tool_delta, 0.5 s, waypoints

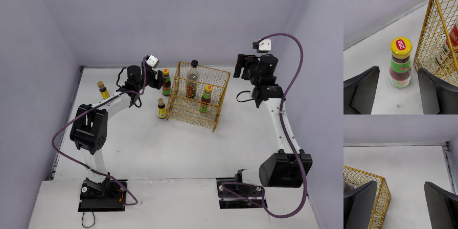R 316 626 610, 2 28 96, 100 -1 -2, 68. L -62 760 681, 61 20 76, 78 -1 -63, 54. Camera 950, 0 86 51, 100 0 0

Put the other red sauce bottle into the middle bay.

L490504555501500500498
